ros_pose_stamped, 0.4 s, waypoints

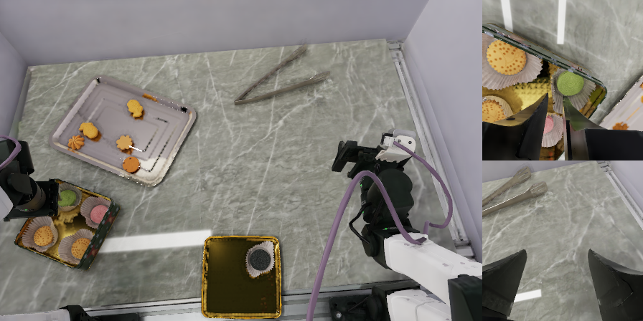R 344 -317 118, 97 -16 -18, -18 -98 -8, 83. L 282 410 58, 11 40 -91, 99 4 14, 22. Camera 47 -30 790, 39 -1 -92, -7 -100 -2
right_pose: {position: {x: 0.3438, y: -0.3166, z: 0.1179}, orientation: {x: 0.764, y: -0.096, z: 0.638, w: 0.027}}
right_gripper: {position: 0.0826}
left_pose: {position: {x: 0.2820, y: 0.4095, z: 0.0575}, orientation: {x: -0.669, y: -0.713, z: -0.187, w: 0.098}}
left_gripper: {position: 0.0221}

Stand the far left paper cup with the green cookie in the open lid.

right_pose: {position: {x: 0.3438, y: -0.3166, z: 0.1179}, orientation: {x: 0.763, y: -0.096, z: 0.638, w: 0.027}}
left_pose: {position: {x: 0.2807, y: 0.4092, z: 0.0324}, orientation: {x: -0.677, y: -0.710, z: -0.149, w: 0.121}}
left_gripper: {position: 0.0215}
